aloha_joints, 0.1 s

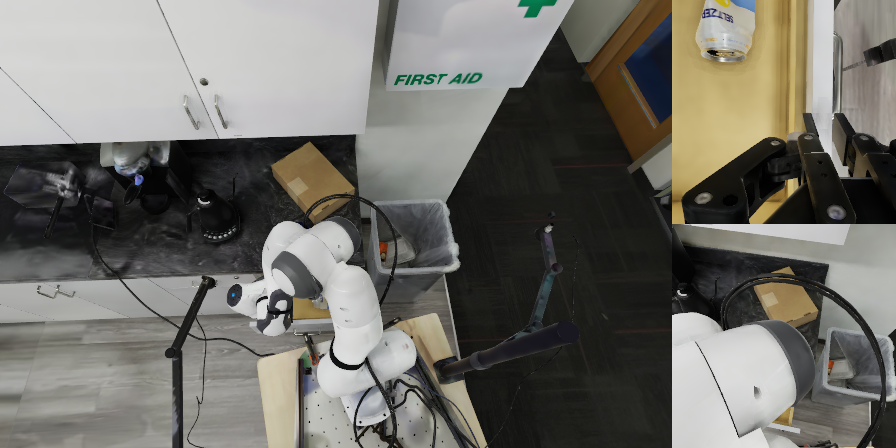R joints 5 32 31 -145 -53 142 7, 250 199 -12, -11 -36 -92, -98 21 4, 19. Camera -60 96 1356, 43 -11 -90, -25 -97 0
[0.088, 0.559, 0.540, -2.530, -0.922, 2.478, 0.116, 0.21]

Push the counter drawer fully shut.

[0.158, 0.591, 0.500, -2.562, -1.043, 2.612, 0.285, 0.00]
